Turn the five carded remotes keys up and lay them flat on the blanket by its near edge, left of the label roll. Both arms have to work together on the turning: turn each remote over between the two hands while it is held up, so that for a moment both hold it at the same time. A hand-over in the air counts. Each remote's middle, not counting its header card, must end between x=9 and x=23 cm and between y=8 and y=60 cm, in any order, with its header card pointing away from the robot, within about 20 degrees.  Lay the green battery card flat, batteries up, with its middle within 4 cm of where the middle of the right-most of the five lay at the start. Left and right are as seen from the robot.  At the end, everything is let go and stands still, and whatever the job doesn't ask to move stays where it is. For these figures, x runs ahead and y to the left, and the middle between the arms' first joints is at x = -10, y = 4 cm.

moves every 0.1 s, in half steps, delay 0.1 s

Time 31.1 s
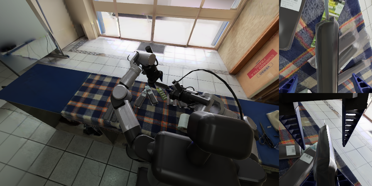C552 R549653382441534573554450567023e646650307 L541660393540591510564465569076e479619338

R503502499568462417490e518462495 Le496490495
R503502499566462416490e516464494 Le496488495
R501502498565462418490 L495498504
R503500502565464421490
R504502500554470435490 L500500500500500500485
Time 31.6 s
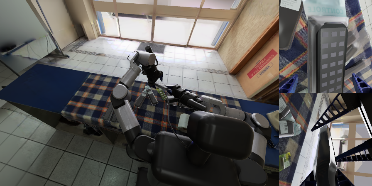C552 R549654382440534573467407516023e650639305 L541660393540591509564465568072e479618338

R504500500544476447490 L500500500500500500485
R503500502523490472490 L500500500500500500460
R502500501503500495490 L500500500500500500460
L500502500500500500460
R505498503 L501502498500500500460
